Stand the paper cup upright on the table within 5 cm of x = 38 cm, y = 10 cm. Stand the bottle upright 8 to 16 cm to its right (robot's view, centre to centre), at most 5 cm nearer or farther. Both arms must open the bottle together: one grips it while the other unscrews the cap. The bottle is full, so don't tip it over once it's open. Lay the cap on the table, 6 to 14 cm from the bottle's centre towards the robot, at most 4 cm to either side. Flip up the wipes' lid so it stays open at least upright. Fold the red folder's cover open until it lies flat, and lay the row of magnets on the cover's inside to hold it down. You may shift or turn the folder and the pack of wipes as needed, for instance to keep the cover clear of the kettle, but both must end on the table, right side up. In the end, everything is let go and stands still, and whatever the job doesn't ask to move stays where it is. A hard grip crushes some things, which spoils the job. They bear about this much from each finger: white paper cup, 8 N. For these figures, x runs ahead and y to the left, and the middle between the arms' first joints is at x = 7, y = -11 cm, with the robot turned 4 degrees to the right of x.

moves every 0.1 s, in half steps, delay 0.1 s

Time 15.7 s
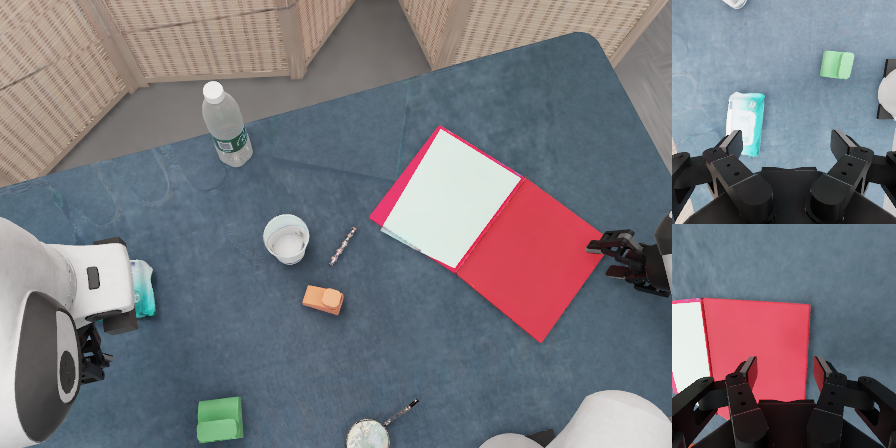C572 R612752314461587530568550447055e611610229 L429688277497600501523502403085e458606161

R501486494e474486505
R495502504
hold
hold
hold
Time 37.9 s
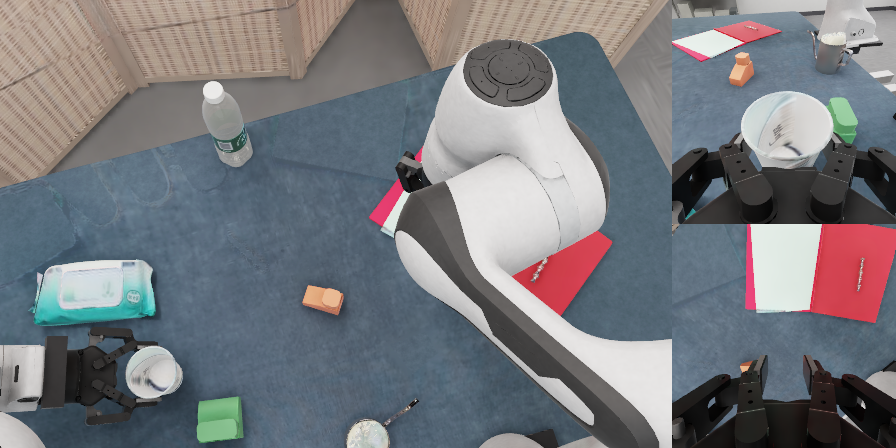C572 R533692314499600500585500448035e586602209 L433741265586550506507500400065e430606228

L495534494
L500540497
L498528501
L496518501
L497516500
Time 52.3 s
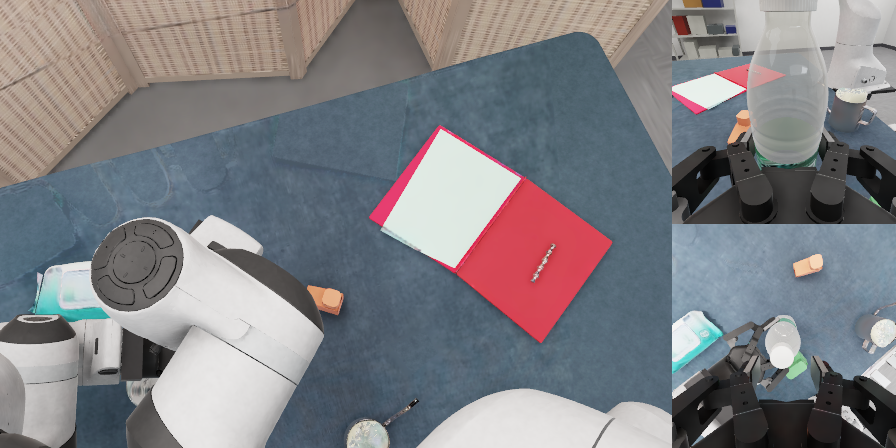C572 R464692275499600500585500448050e568599221 L465732275594534506506500400056e437604225

R496502501
hold
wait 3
R497528500 L500520500
R494552499 L500534500
R494548499 L500534500
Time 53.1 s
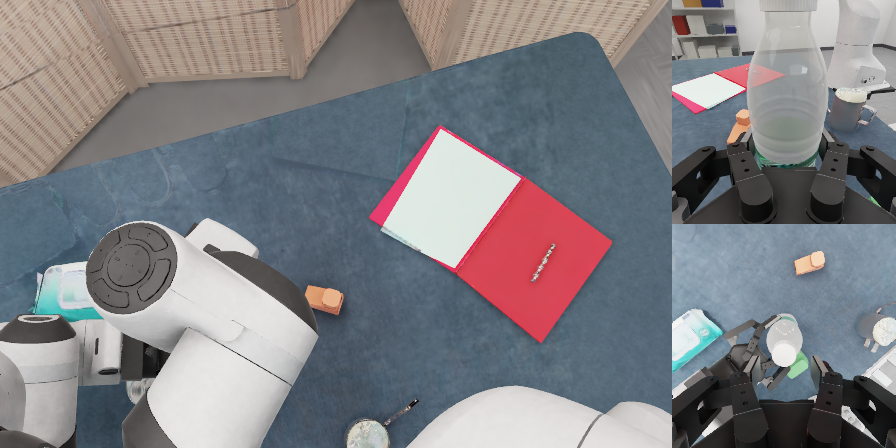C572 R463695274500600500585500448050e566599222 L465734274594534506506499400056e436604226

R496534501 L501520504
R499522498 L501510504
R500532497 L500512503
R497530500 L502512499
R497520500 L501506502
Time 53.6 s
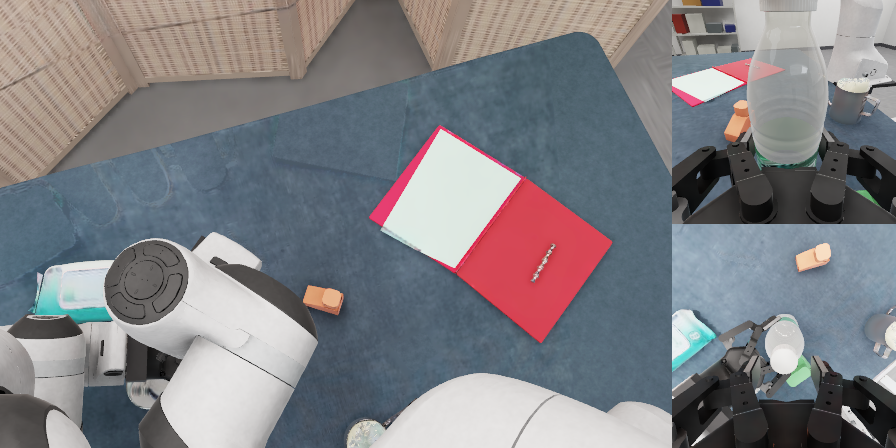C572 R463704274500600500585500448050e563599224 L465738274594534505506499400056e435607231

R497514500
R499516498
R497514500
R500514500
R499512498
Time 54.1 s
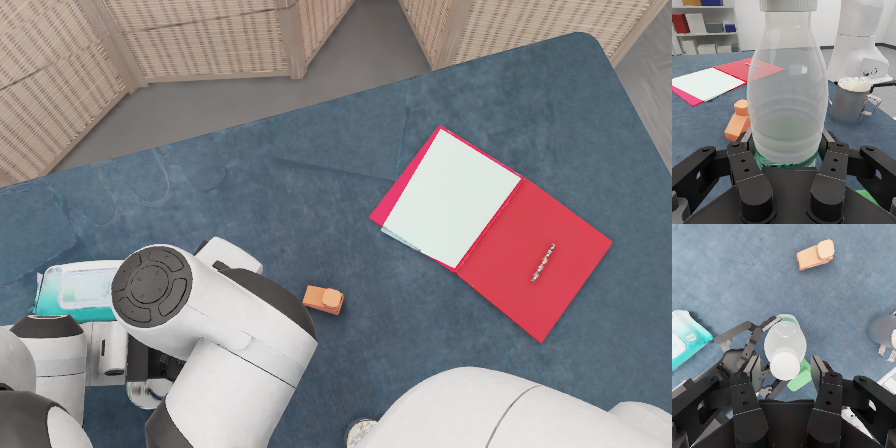C572 R462708274500600500585500448050e562599226 L465738275594534506506499400056e435607232

R499510498
R497506500
hold
hold
hold
R498500501500500500460
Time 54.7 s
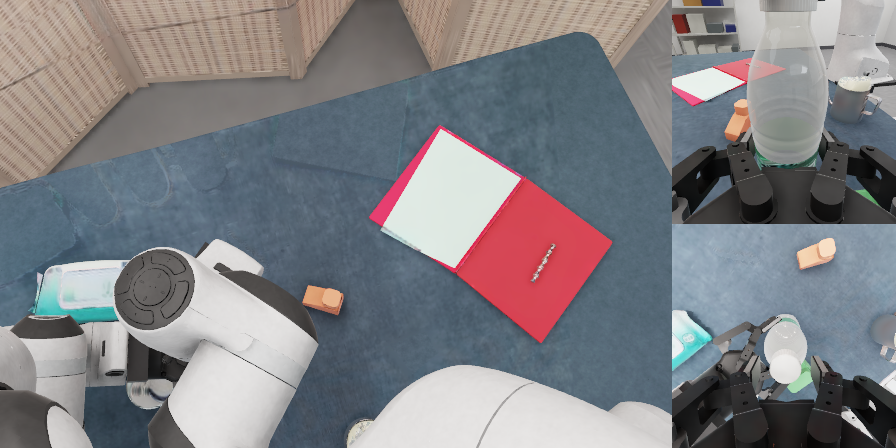C572 R462710274500600500585500448050e561599226 L465739275594534506506500400056e435607232

R498500501500500500460
R500500500500500500460
R500500500500500500463
R500500500500500500471
R500500500500500500472
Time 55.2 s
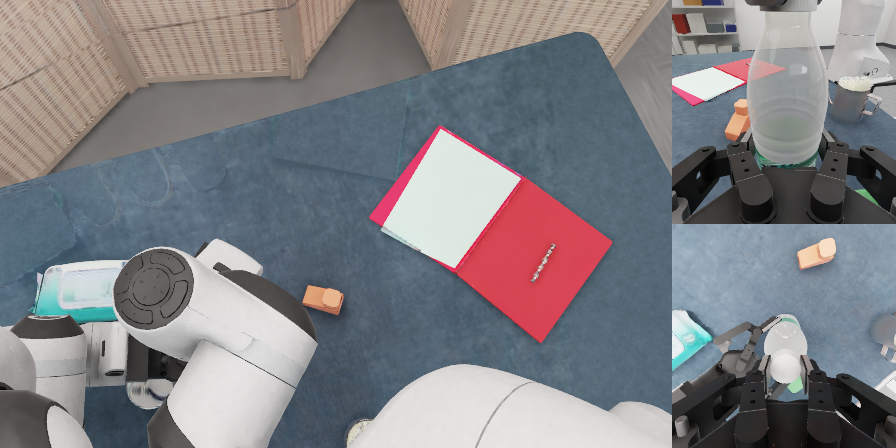C572 R462710274500600500585500448029e561599226 L465739275594534506506500400056e435607232

R500500500500454500472
R500500500500408500490
R500500500498394501490
R500498500498396501490
R500498500500394500490
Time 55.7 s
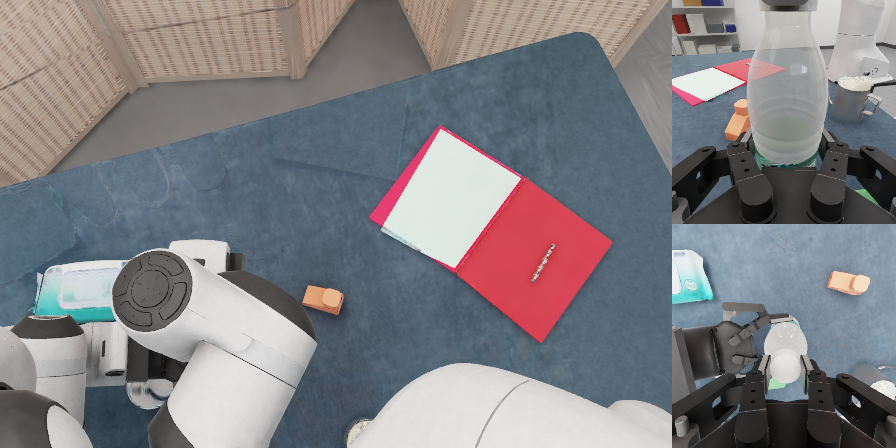C572 R462710274500600500600500509029e561599227 L465739275594534506506500400056e435607232

R500498500500394500490
R500498500498394501490
R501498502497396500490
R501500502497394500490
R502502499500394500490
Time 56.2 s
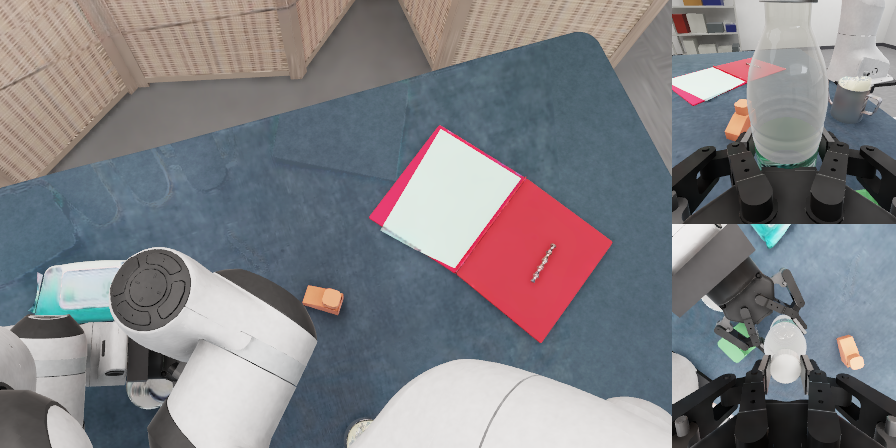C572 R462709274500600500547500588029e562599227 L465739275594534506507499400056e435607232

R502506499500392500490
R503506500498394501490
R503506500498398501490
R503506500498438501490
R501506502498438501490
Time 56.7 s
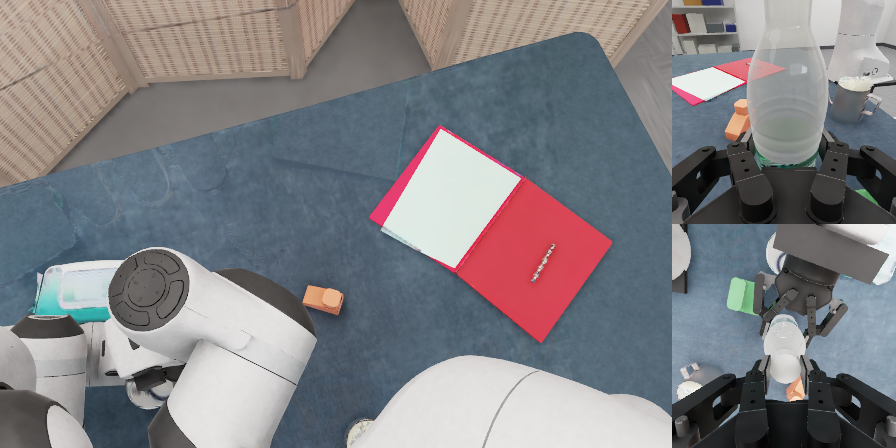C572 R462708274500600500458500591029e563599228 L465739275594534506506499400056e435607232

R501504502500454500490
R501502502497488500490
R501500502
R501498502
hold
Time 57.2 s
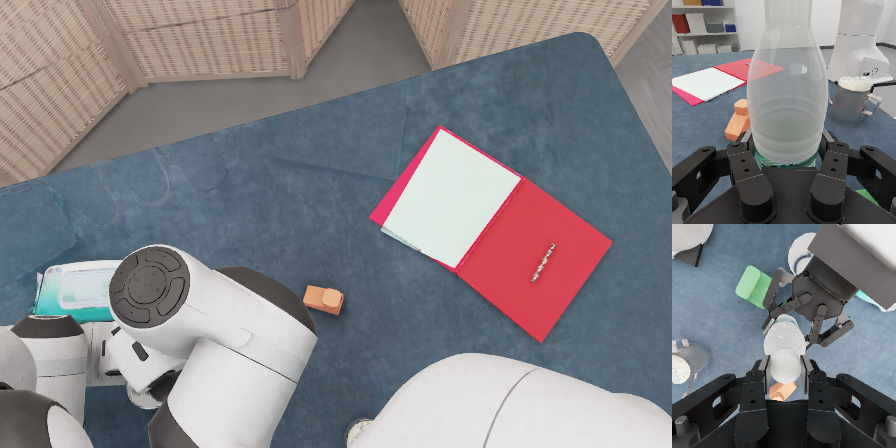C572 R462708274500600500438500578029e563599228 L465739275594534506506500400056e435607232

hold
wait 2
R504478495 L500500500500500500529
R507458490500502500490 L500500500500500500529
R522464463500510500490 L500500500500500500529
R534490439500516500490 L497504500500500503522
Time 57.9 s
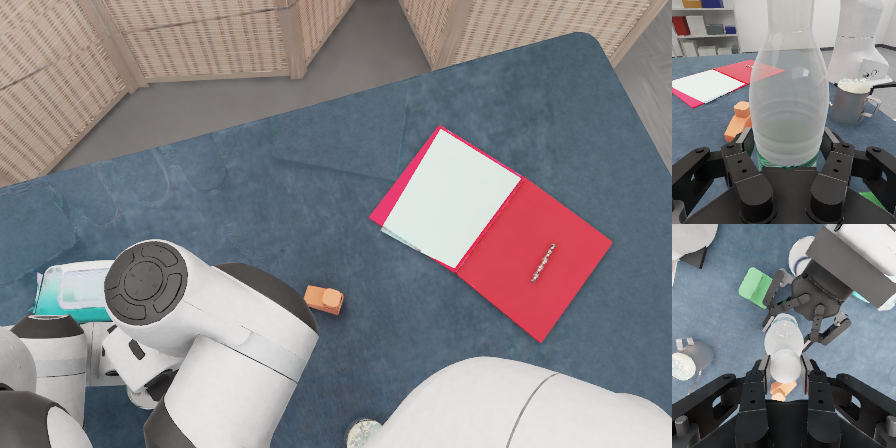C572 R463703273500600499439500579029e565599227 L466738275594533506506500400067e435607232

R538512427500518500490 L497506500500500503513
R520506457501512502490 L500502500500500500505
R521502462501510502490 L482494499
R528508451500516500490 L462488499
R540512430500518500490 L448482497
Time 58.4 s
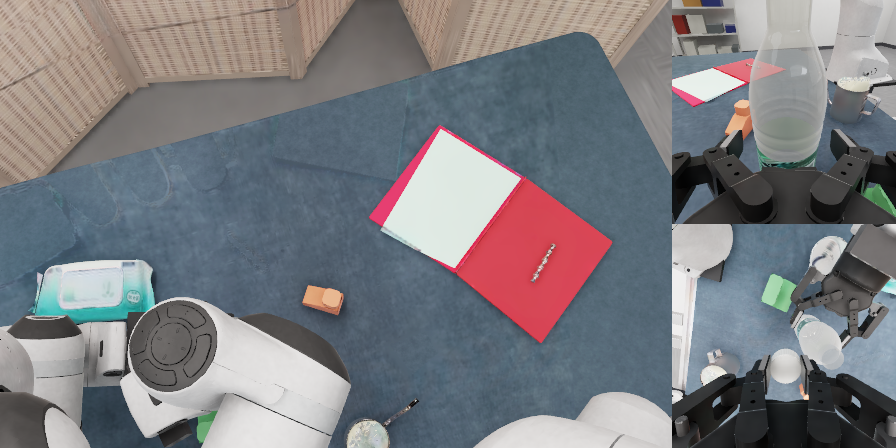C572 R470704260500600499450501587029e575599221 L463738274594534506506500400084e435607231

R525504454501510502490 L469486498
R515526474501506502490 L473488498
R512554479500508500490 L464486499500502503500
R516570468500508500490 L446478498
R509568478 L450468500499500508500
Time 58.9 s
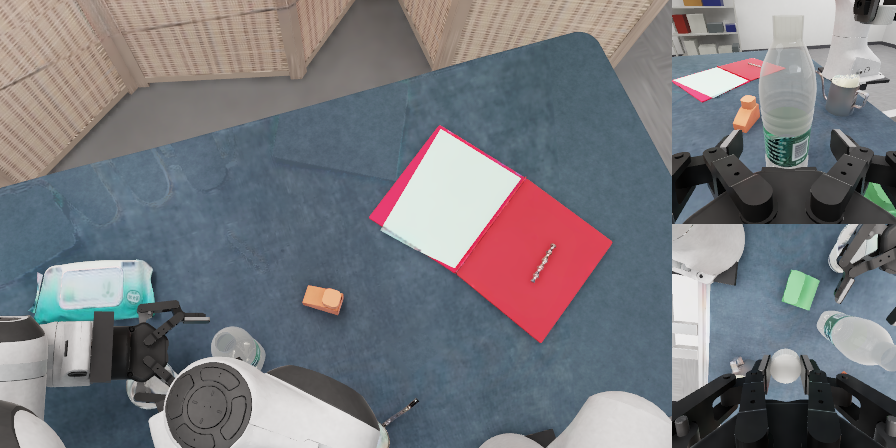C572 R476711249500600499458501591029e579600217 L453734274594535506506500400084e433606228

R501566494 L458466501498500511500
R497574502 L459462506499500516500
R497548500 L471478502500500510500
R500544500 L474478502498500514500
R500552500 L471470504496500518500
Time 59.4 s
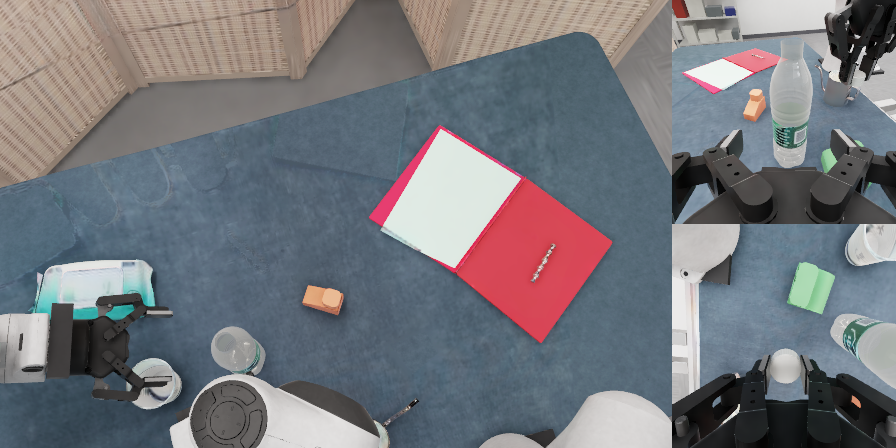C572 R476727247500600499459501591029e570599221 L442726275590544506506500400084e434602217

R501580502 L462452509498500524500
R498554501 L475466504500500513500
R498544501 L477476502498500514500
R500550500 L471476504498500517500
R502574499 L463456510500500523500
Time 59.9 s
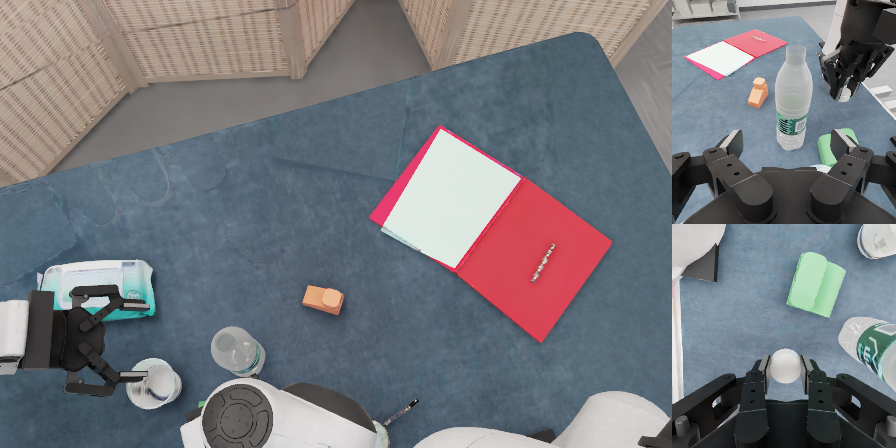C572 R476741248500600499459501591029e559599226 L435718276582557505506500400084e437599206

R498554501 L478466504498500514500
R497532500 L492494499499500506500
R499526498 L500506500
R502538499 L498504501
R500534500
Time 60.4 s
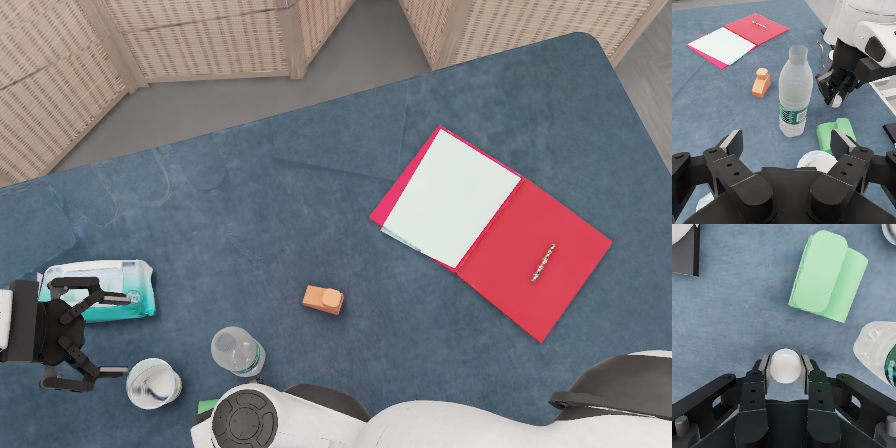C572 R477754247500600499459501591029e547602233 L431713277577564505506500400084e440598199

R497520502
R497514500
R500516500
R500516500
R499514498
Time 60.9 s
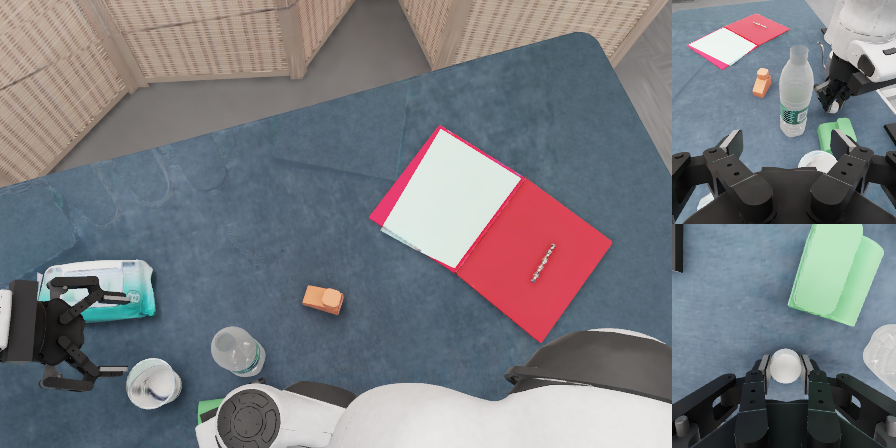C572 R477759248500600499460501591029e541604236 L431713277577564505506500400084e440598199

R499514498
R499510498
R500504500
hold
hold
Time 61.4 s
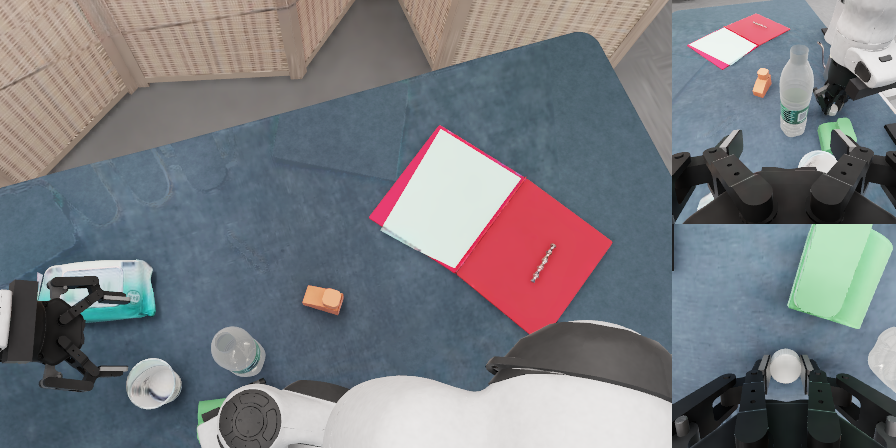C572 R476762248500600499460500591029e538606238 L431713277577564505506500400084e440598199

hold
R500498497500500500514 L491508504494486505460
R502498499500500500514 L479516508489472508460
R502498499500500500514 L476520508488466511460
R502500499500500500507 L480516507488466511460
R500472500 L480516510487468512460
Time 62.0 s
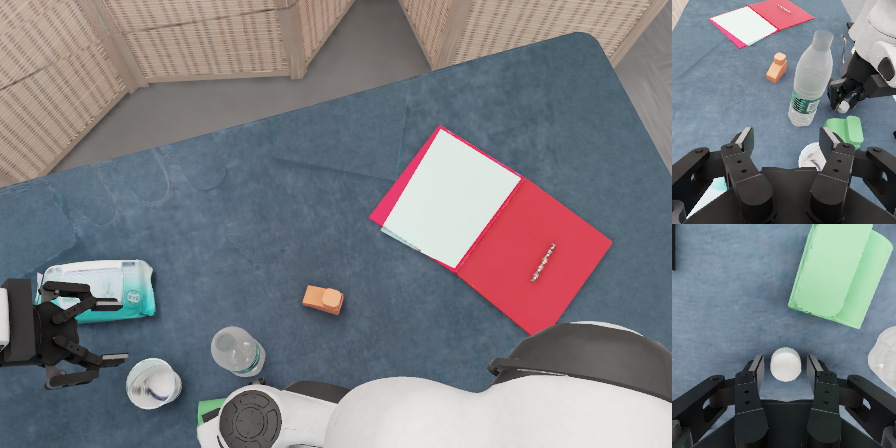C572 R477761248500600499460500591043e540605237 L426716279571569515526493404059e441598197

R500442500 L480518510488468511460
R503422500 L477518510488466511460
R503426498 L476518508488466511462
R503436498 L479516508488468511471
R500436500 L477518510488466511480
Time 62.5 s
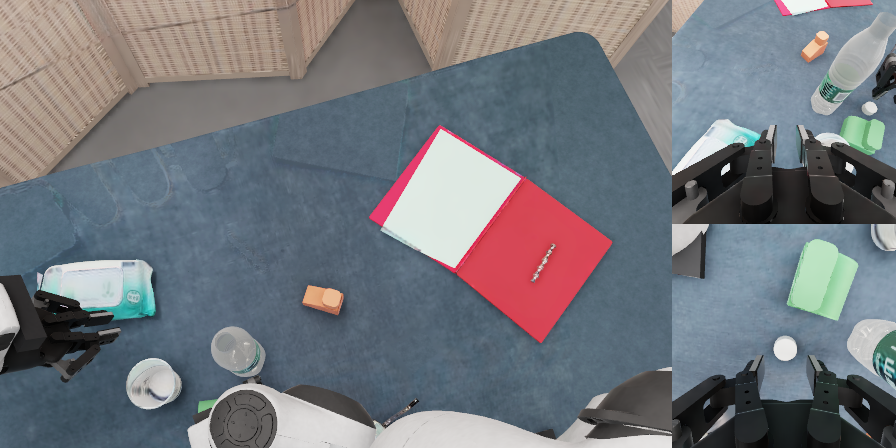C572 R476746248499600500460500592042e554600229 L419721282556578526555487418016e443598193

R502432499 L479518508488466511488
R500432497 L478518507488466511500
R502432499 L479516508488468511500
R500432500 L477518510487468512500
R502432499 L479520508486466511500
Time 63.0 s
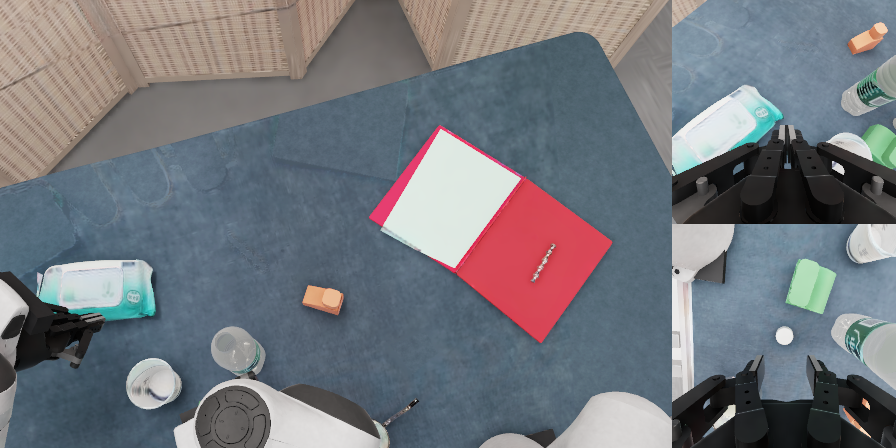C572 R477729248499600500460500592042e570599221 L413726284539587532579486441001e445598192

R502432499 L477522510487466510499
R509434506 L478522507488468511499
R515436514 L477520510488468511499
R526444525 L480522507487466512499
R533450530 L478522507487466512499
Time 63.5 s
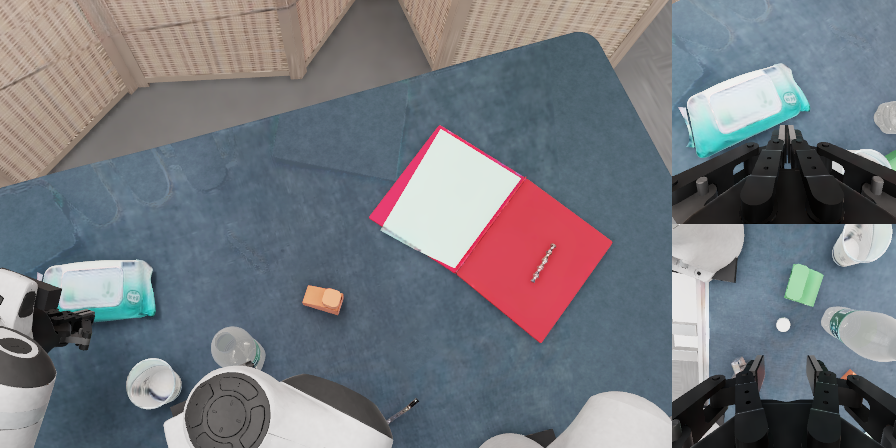C572 R479711250499600500460500592042e583600215 L407732286520593531595489470001e446598197

R536462535 L479520506488470511499
R532472529 L484516505489476508499
R525482524 L485514504490480507499
R514490512 L492506503495490504499
R511490512 L495506504497492502499
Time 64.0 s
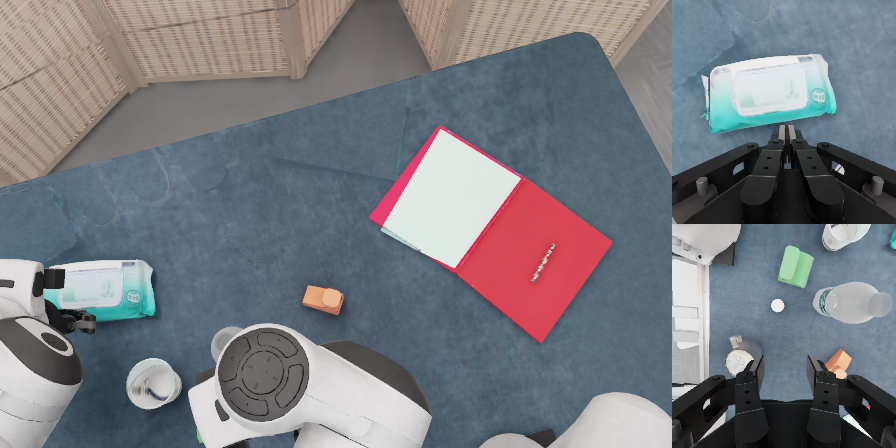C572 R487703257500600500460500592042e591603212 L402737287506597525600495494001e445598204

R512490513 L492506503497490502499
R515488516 L492508503496490505499
R513490510 L494506505496492505499
R509492508 L494502502497492502499
R509492508 L494502502497492502499
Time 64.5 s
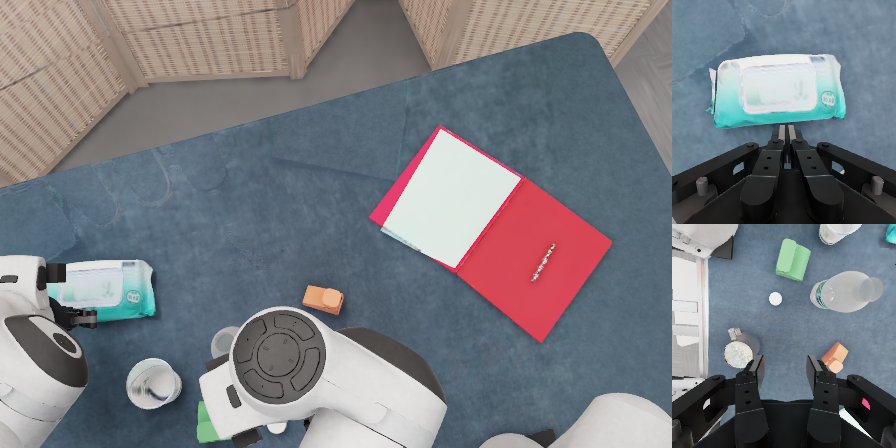C572 R489701260500600500460500592042e594604210 L401738288501597523600498502001e444598207

R510492510 L494504502497492502499
R509492508 L497504502497494502499
R505496506 L497502502
R502498503
hold
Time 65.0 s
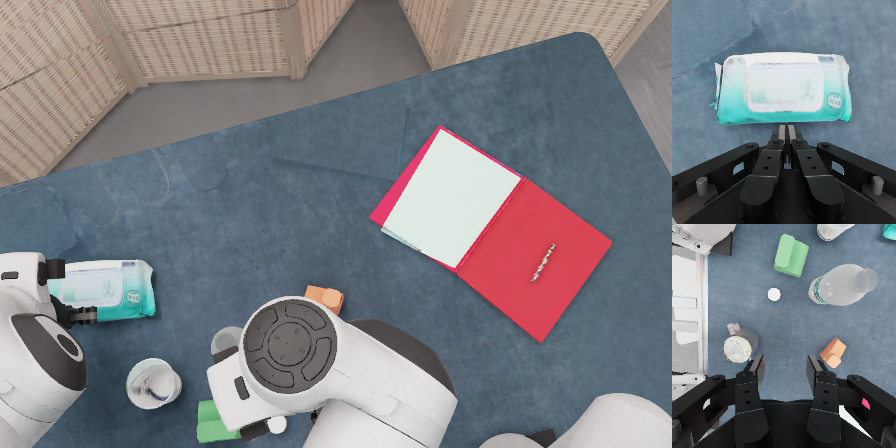C572 R491699261500600500460500592042e595604210 L400739288499598521600499507001e443599208

hold
hold
L501518502
L501536502
L500548503
L500544503
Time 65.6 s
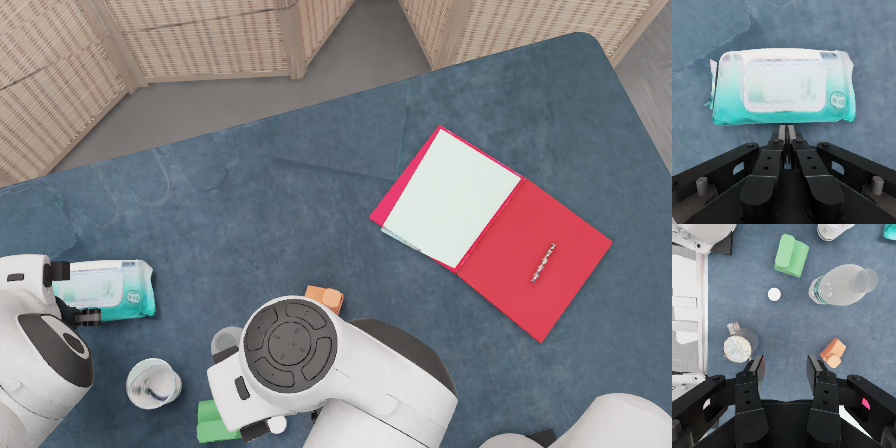C572 R491699261500600500460500591042e595604210 L400744288499598520600499507001e441599212

L498530504
L501522504
L501514504
L500512503
L498506507
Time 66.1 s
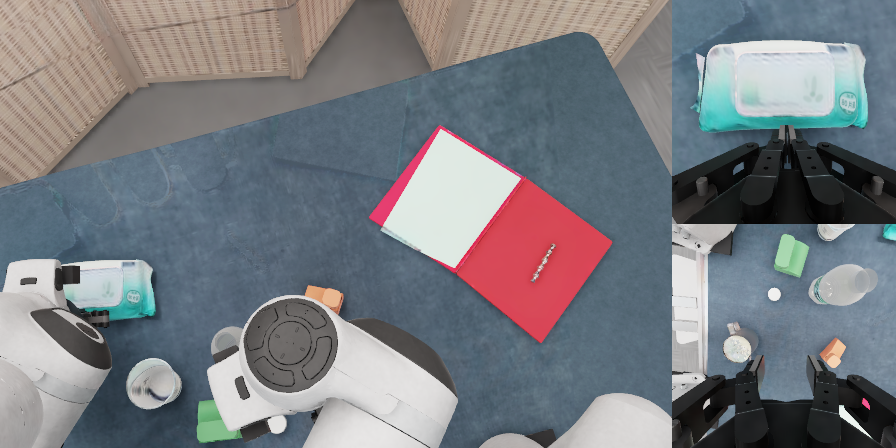C572 R491699261500600499459500591042e595604210 L400751289499598520600499507001e438602220

L497502512
L498496514
L500496510
L500494510
L498490511
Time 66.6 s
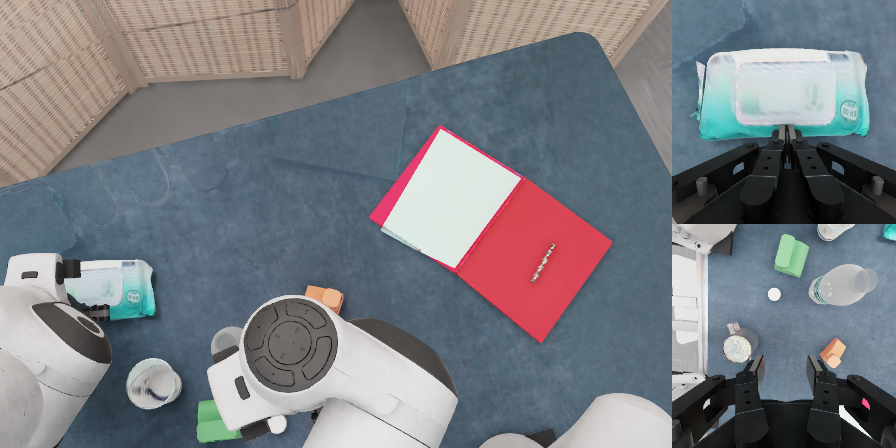C572 R491699261500600499459500591042e595604210 L400751291499598521600499507001e437603222

L498486511
L499482508
L500482507
L500482507
L500482507
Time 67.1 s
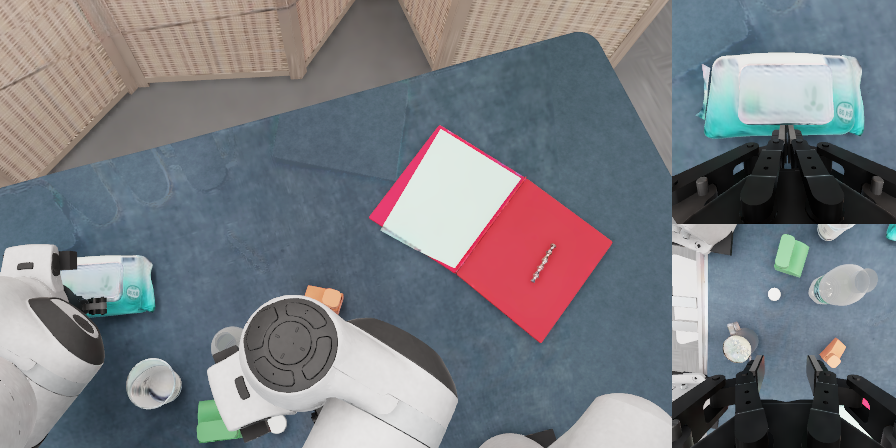C572 R491699261500600499459500591042e595604210 L399748293499598521600500507001e438602220

L500480507
L502490496
L502500483
L502514483
L498516494
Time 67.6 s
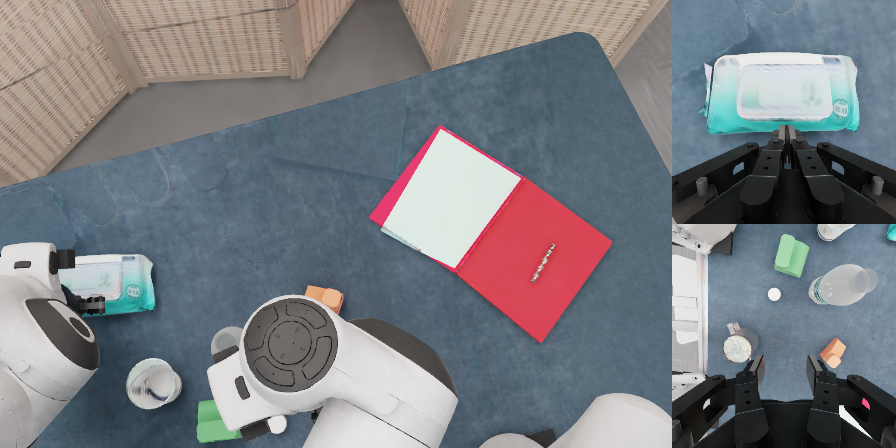C572 R491699261500600499459500591042e595604210 L400746292499598520600499507001e439601218

L499504518
L497492532
L498474537
L496470525
L498468524
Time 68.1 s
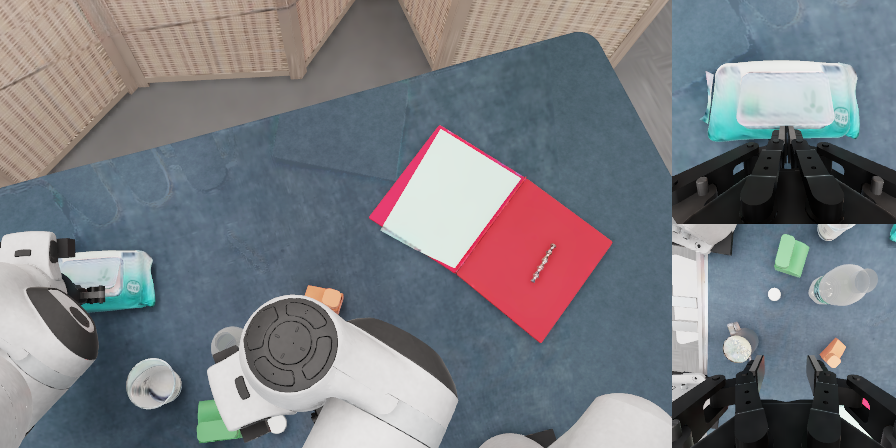C572 R491699261499600499459500591042e595604210 L399745298499598521600499507001e438602220

L499470528
L500478533
L498482534
L496492535
L497498532
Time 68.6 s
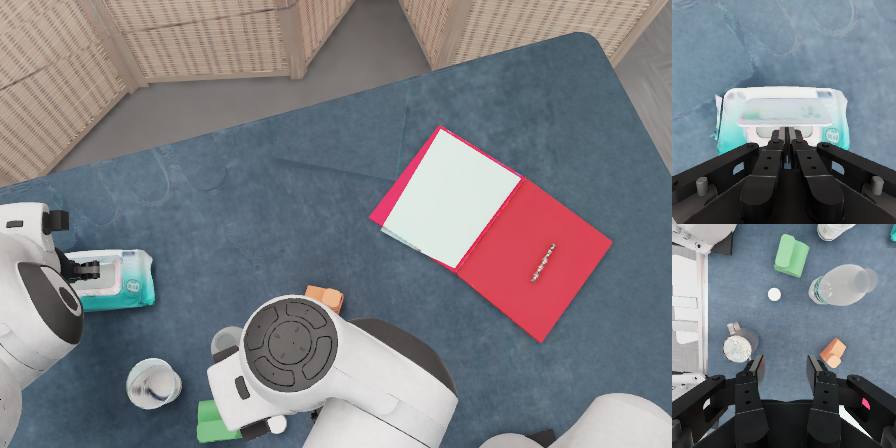C572 R491699261499600499459500591042e595604210 L399739306499598521600499507001e439601218

L498502521
L499502516
L498502517
L497504520
L500504513
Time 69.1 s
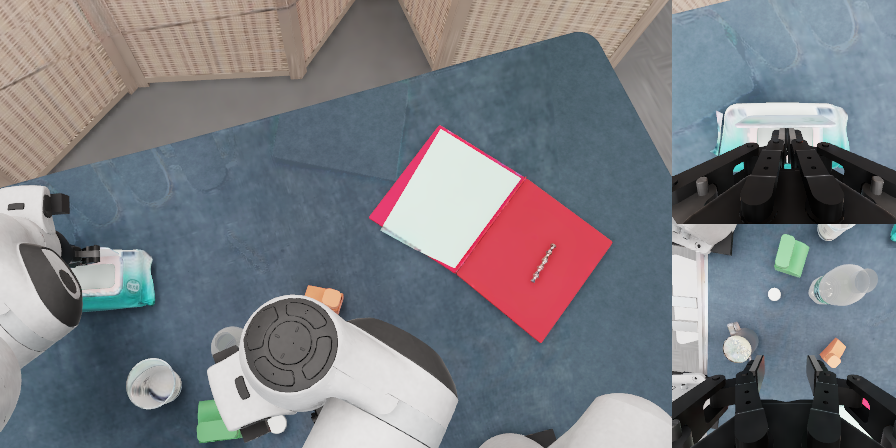C572 R491699261499600499459500591042e595604210 L398739311499598521600499507001e438603222

L499504508
L500502510
L499504516
L500504513
L500502507
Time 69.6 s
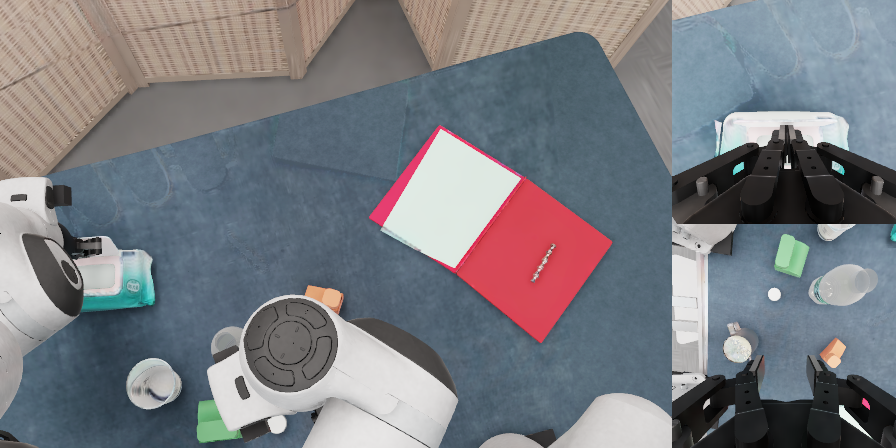C572 R491699261499600499459500591042e595604210 L398740314499598521600499507001e437604225

L500500503
hold
hold
L501472482500498500540
L501444462500498500540
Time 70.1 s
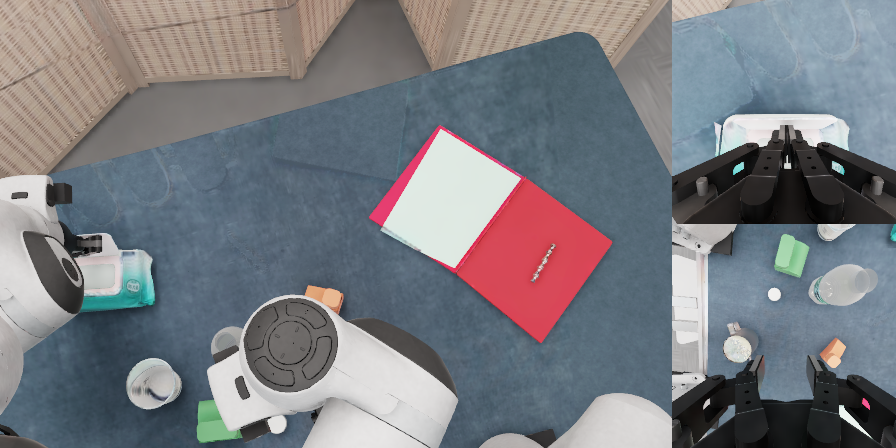C572 R491699261499600499459500591042e595604210 L398740315499598521600499507003e437603223

L504420442500500500540
L506420438500500500540
L506424438498500501540
L506420435498500501540
L506414431500500500540
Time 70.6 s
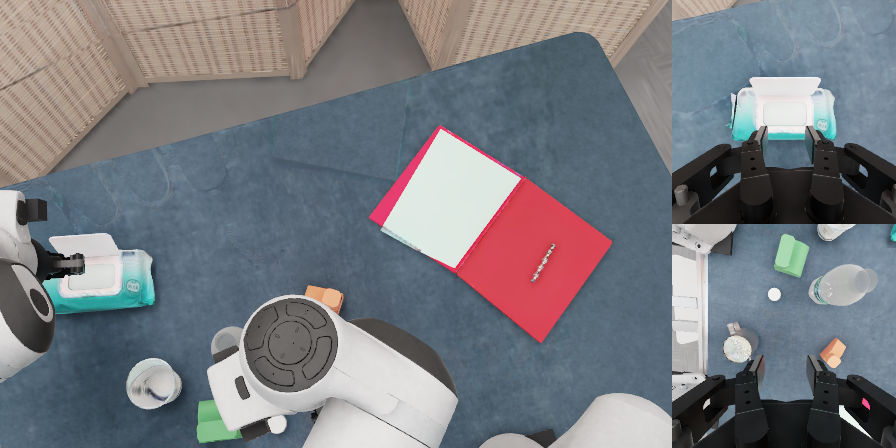C572 R491699261499600499459500591042e595604210 L399721301499598521600500507041e446598202

L506414431500500500540
L504452459500502500531
L503488488500502500523
L501512504499500498515
L500506503500500500507
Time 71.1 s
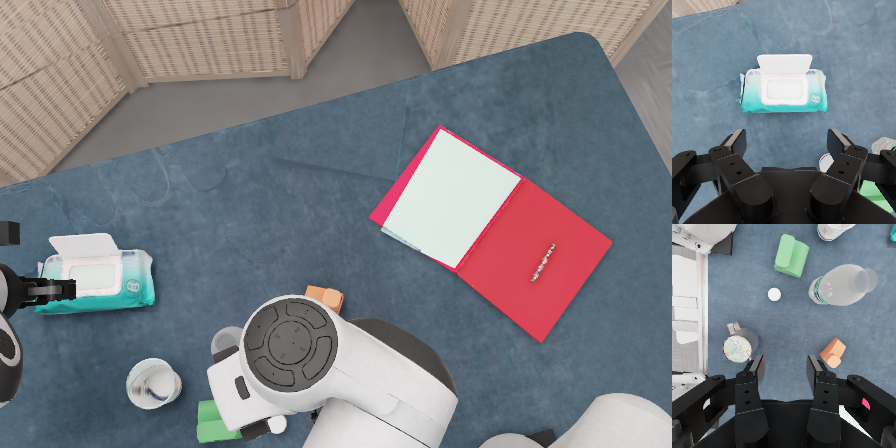C572 R491699261499600499460500591042e595604210 L400708291498598520600500507081e454599183

L501494502
hold
hold
hold
hold
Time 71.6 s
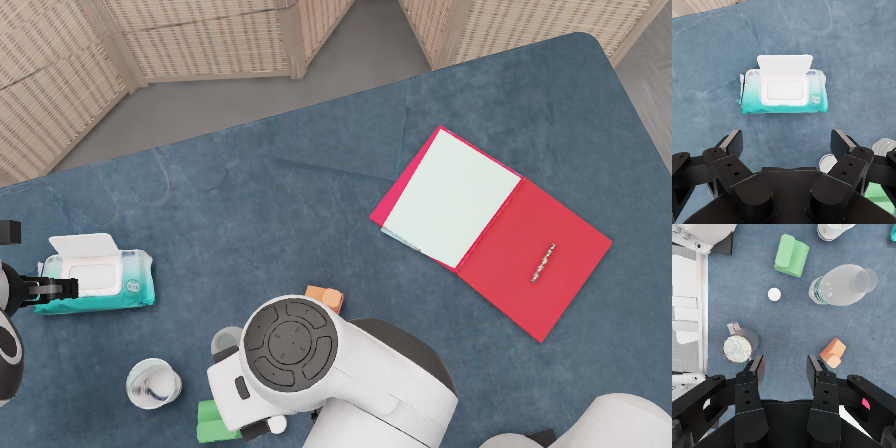C572 R491699261499600499460500591042e595604210 L400708291498598521600500507085e454598184

hold
hold
hold
hold
hold
